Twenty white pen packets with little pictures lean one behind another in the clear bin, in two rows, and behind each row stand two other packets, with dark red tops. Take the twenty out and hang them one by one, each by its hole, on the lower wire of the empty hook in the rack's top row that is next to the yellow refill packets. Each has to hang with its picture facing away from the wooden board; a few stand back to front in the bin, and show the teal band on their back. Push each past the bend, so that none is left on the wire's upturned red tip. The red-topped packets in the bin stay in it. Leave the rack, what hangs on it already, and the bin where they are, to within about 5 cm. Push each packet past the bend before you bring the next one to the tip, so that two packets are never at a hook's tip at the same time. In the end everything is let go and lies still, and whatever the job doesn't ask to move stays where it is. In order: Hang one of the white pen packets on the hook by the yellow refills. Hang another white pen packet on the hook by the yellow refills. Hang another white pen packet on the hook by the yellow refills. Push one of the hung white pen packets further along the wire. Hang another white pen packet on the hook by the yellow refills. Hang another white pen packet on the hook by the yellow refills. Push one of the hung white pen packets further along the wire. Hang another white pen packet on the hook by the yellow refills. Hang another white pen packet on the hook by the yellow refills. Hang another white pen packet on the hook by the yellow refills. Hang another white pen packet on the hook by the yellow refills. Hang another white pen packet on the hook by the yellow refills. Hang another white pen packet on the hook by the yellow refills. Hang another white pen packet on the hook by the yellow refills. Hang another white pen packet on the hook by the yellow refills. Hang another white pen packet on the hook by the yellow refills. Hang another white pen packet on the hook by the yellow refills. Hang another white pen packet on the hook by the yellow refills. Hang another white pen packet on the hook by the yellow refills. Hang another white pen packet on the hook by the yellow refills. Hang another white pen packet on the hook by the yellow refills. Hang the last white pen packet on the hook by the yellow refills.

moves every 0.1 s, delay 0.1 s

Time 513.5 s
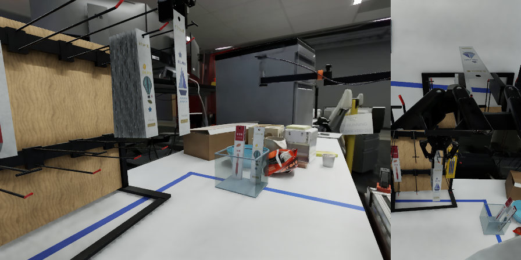C508 R492471331502600499453500412033e607392303

R504503504
R508503502
R510502501
R510499501502499503490
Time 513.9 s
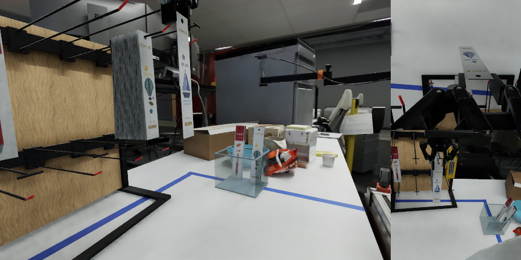C508 R494473330503600498453500412033e608393303

R510497501502499503490
R513498499502499502490
R516501498
R517502497
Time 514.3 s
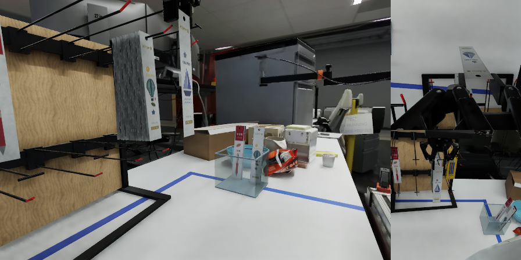C508 R494471330501600499453499412033e610393302

R516503497
R514502498
R512502498
R511503499
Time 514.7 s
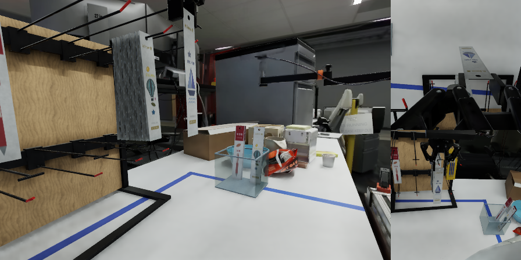C508 R495471329501600499453499412033e612393302

R510503499
R510503499
R509502499
R506501500
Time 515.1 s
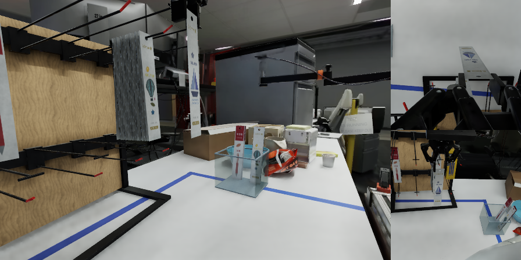C508 R497472329501600499453500412033e613394301

R503500501
hold
R499500502
R498501502
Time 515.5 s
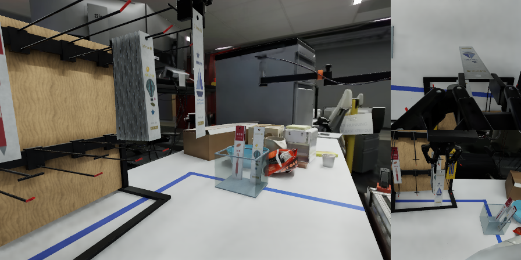C508 R499472328500600500453500412033e615394301

R498501502
R498501501
hold
hold
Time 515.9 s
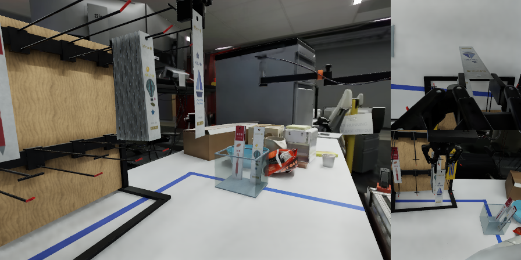C508 R498472329500600500454500411033e615394301

hold
hold
hold
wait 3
R499498500
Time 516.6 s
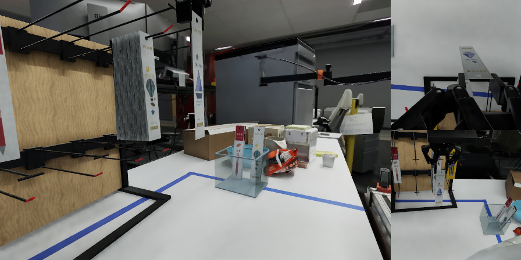C508 R498472329500600500454500411033e615394301

R499498500
R499498500
R499498500
R499498500
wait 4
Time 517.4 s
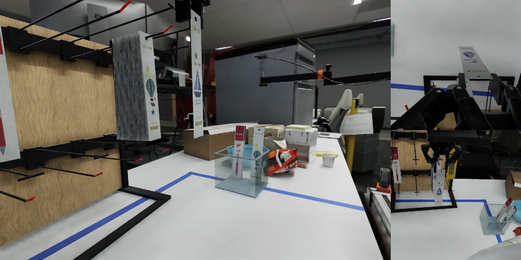C508 R498472329500600501454500411033e614394301

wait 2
R501499502
R501499504
R499499506
R498499508
R495499508
R494500509
R492500509
R491500509
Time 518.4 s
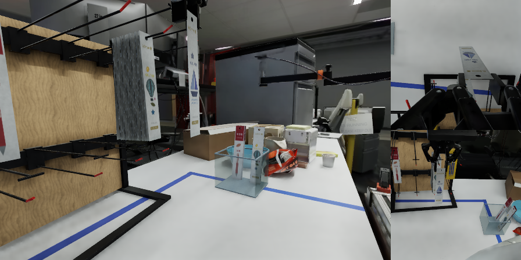C508 R496472330500600500454500411033e612394302

R490500509
R490500509
R492500509
R491500509
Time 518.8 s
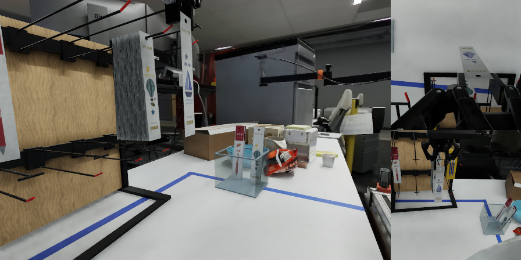C508 R494472331501600500454501411033e610393303

R491500509
R492500509
R494500508
R497500507
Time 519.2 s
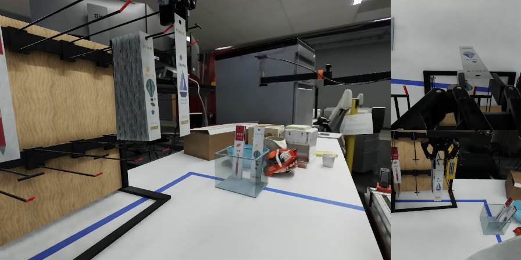C508 R492472332501600500454501411033e607392303

R498500506
R499500506
R499500506
R500500505
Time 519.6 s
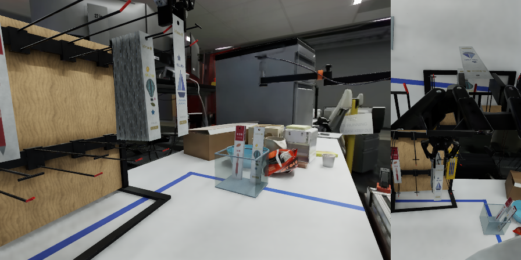C508 R491472333501600500454500411033e607392304

R500500503
hold
hold
hold
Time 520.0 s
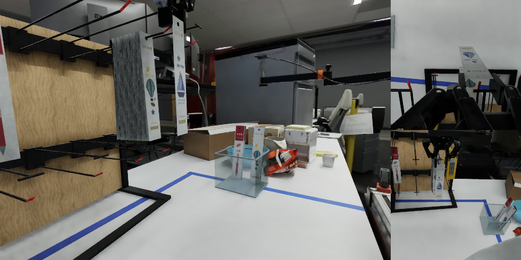C508 R491472334500600500454500411033e607392303

hold
R498501500
R495501500
R494501501
R492500501
R491500502
R492499502
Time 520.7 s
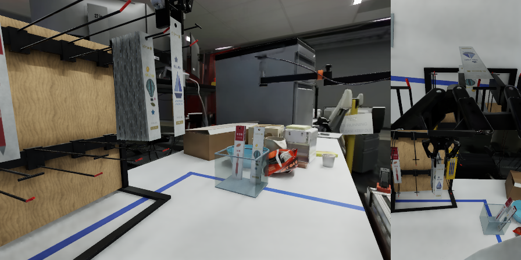C508 R490472334500600500454500411033e606392304

R494499502
R496499501
R498499501
hold
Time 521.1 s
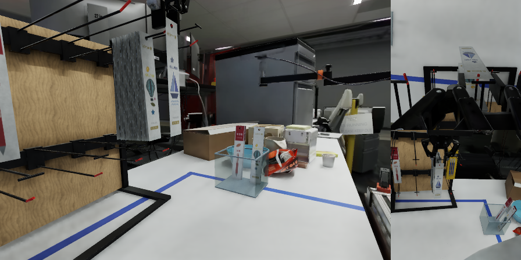C508 R488472335500600500454500411033e604392304

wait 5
R494503503
R488507505
R480508510
R473507513
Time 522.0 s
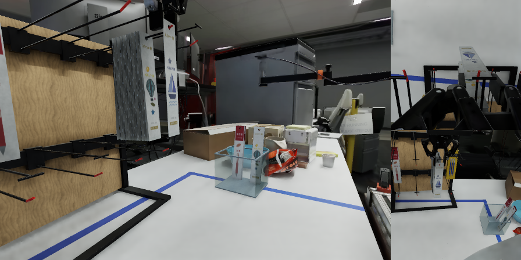C508 R486473336500600500454501411033e601392305

R470505514
R470503514
R478502510
R486501506
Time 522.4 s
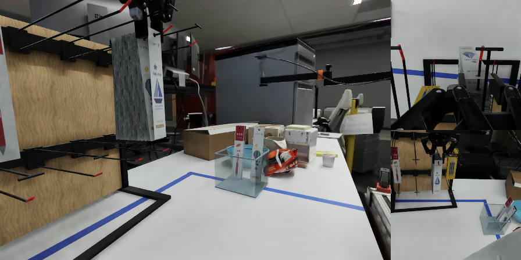C508 R479474340501600500454501411033e595391307

R493501502
R497500500
R499500500500500501520
R499500499500500501520
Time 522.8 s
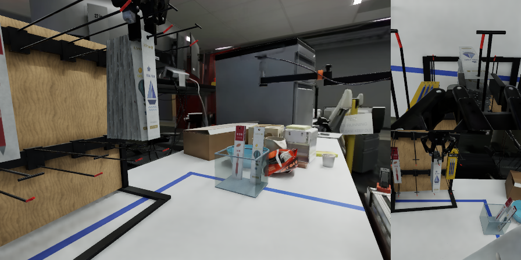C508 R477474340501600500454500411033e592391308

R499500499500500501520
R500500499500500501514
R501500499500500500506
hold
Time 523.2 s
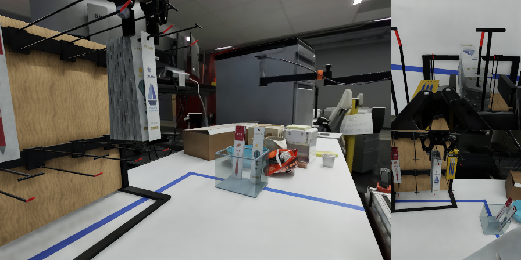C508 R477474341500600500454500411053e592391308

R511500494
R521500489
R534499482
R545499476
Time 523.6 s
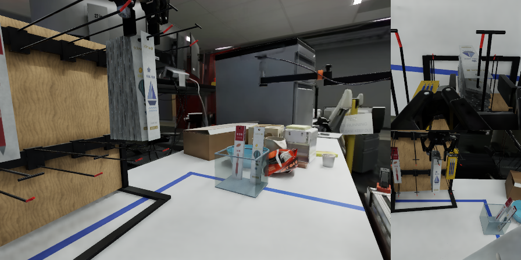C508 R479474340500600500454500411053e595391307

R547498475
R553498473499502500500
R556499472499505500500
R558501471499506499500
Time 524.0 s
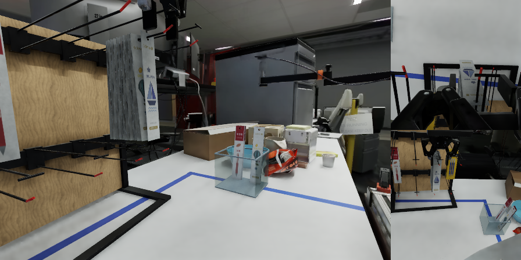C508 R488473336500600501455501411053e604392305

R546501475499506499500
R547503478498511499500
R549505481497516499500
R550506483497518498500
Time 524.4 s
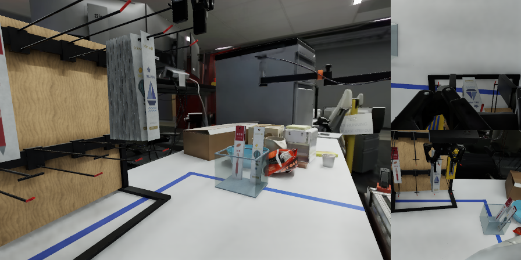C508 R501473331500600501448501414053e617395300

R554508489497521498500
R556509495497522498500
R553510499497521499500
R552512505497522499500
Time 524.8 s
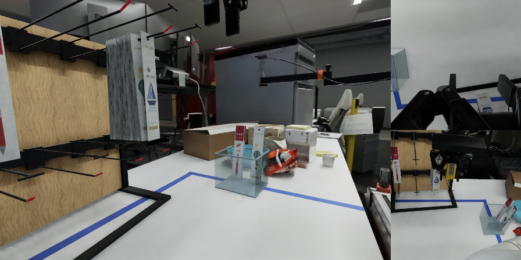C508 R512475330502600500436501423053e626399296

R551513509497523499500
R547513510496522499500
R545514515496522499500
R544515518496522499500
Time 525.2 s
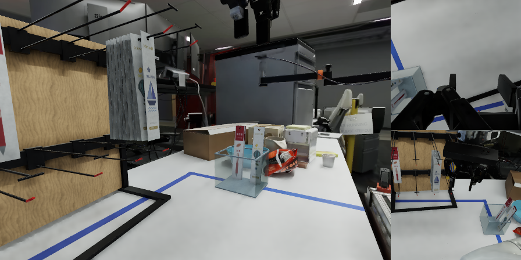C508 R526478336502600498421500439053e634404290

R540515519497521499500
R538516524498522498500
R537517528498522498500
R533516528498521498500
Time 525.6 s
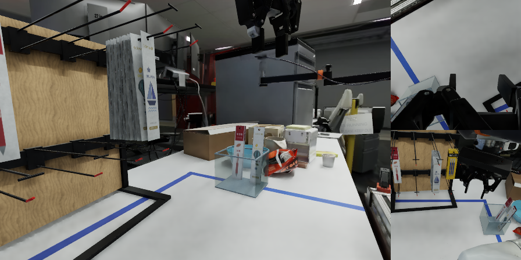C508 R534482342502600494412499453053e636407285

R528516531498521498500
R524517535498522498500
R518516535499521499500
R514518538498522498500
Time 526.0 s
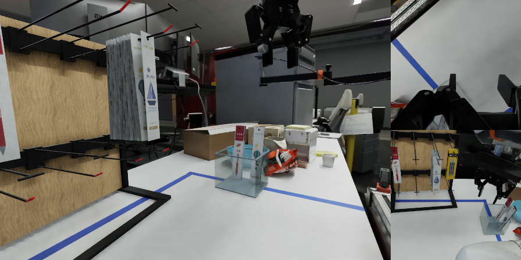C508 R542485352501600492404499471053e634407282

R511519541498522498500
R509518540498521498500
R506517543497521498500
R504515546497522498500
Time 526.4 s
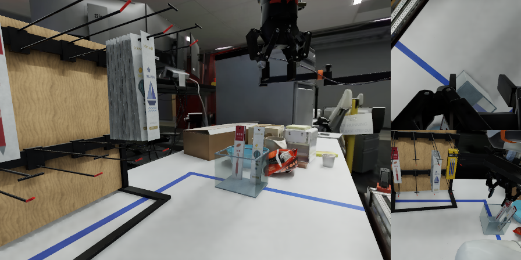C508 R546490363499600490401498490053e627403283

R502513545497521497500
R501513547497522497500
R499513548497522497500
R498512545497521498500
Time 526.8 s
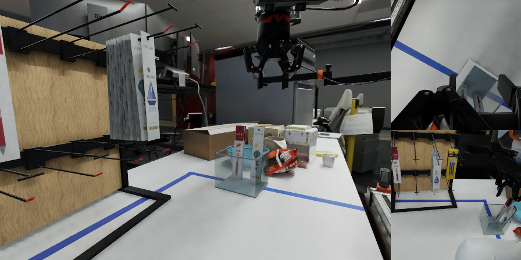C508 R547495377497599489401498511053e618397291

R497515545496522499500
R496518545496523500500
R496518542496522500500
R497524540495522500500
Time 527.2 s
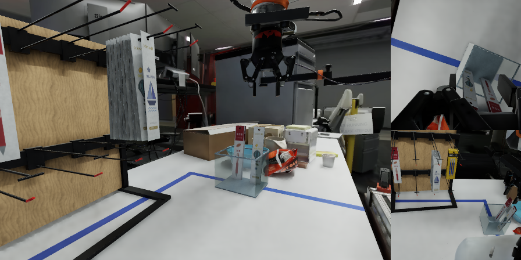C508 R548499389496599489404499527053e610393299

R497527537495522500500
R497529533496522501500
R497522523496516500500
R497521516497513500500
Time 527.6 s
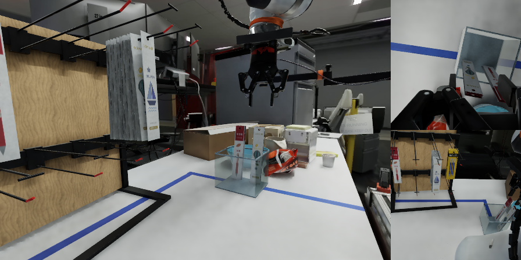C508 R548506399493599487410499544053e602392308

R497518512497511501500
R497518510498510501500
R499516508498510501500
R499514507498509501500
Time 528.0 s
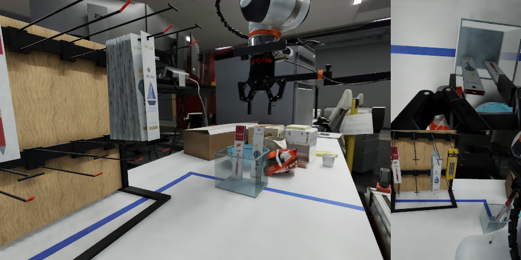C508 R548512403492599487414500551053e597391314

R498512505498508501500
R498511504498507501500
R498511504498507501500
R498510504498507501500
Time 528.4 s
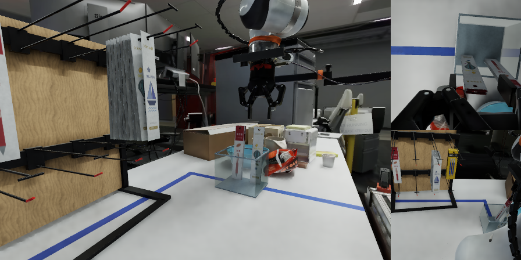C508 R549515404491599487416500554053e595392317

R498509504498507501500
R498507503499506501500
R497504502499505501500
R497502501499505501500
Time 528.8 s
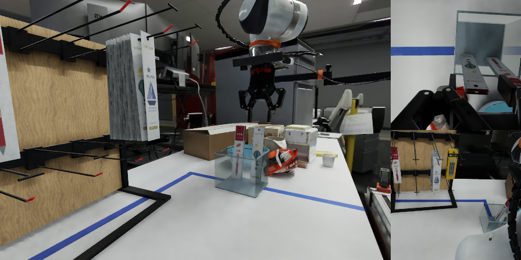C508 R549518405491599487417500556053e594392318

R497501500498505501500
R497500500498505501500
R497500500498504501500
R498500500499503501500
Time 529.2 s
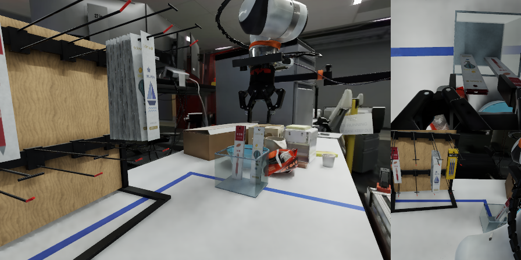C508 R549518405490599486418500558053e594392319

hold
hold
hold
hold
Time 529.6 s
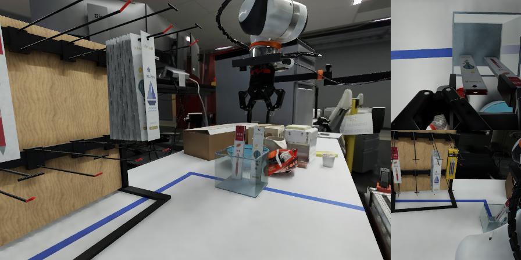C508 R549518405489598486420500559053e593392319

hold
R499505499
R499509498
R499512498
R499511499
R500511501
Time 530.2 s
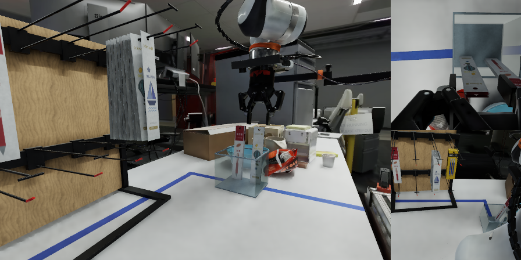C508 R548520405490598485420501560053e592392320

R501511502
R501511502
R502511503
R502509502
